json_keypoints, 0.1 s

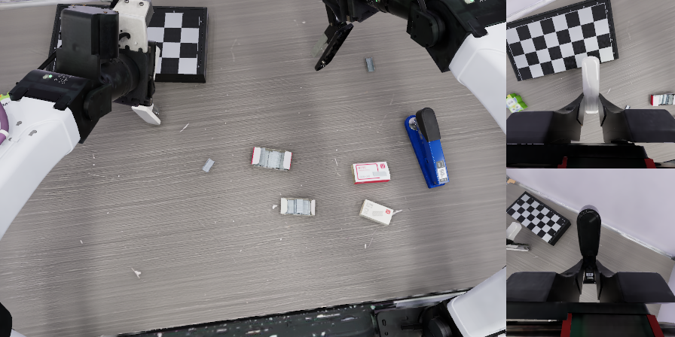R 523 -170 242, 77 39 -50, 46 -89 1, 24. L 464 152 122, 62 -21 -75, -32 -95 0, 28. Camera 120 11 733, 27 -5 -96, -12 -99 2
{"right": {"points": [430.3, -217.3, 301.7, 512.8, -150.7, 241.5, 532.8, -189.4, 241.9]}, "left": {"points": [389.3, 177.0, 212.2, 456.3, 129.3, 121.6, 471.6, 174.8, 121.7]}}

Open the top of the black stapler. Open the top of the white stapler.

{"right": {"points": [442.4, -192.9, 290.6, 511.3, -127.5, 216.6, 523.5, -143.4, 216.7]}, "left": {"points": [397.1, 178.8, 217.8, 474.8, 143.2, 133.0, 480.9, 162.3, 132.9]}}
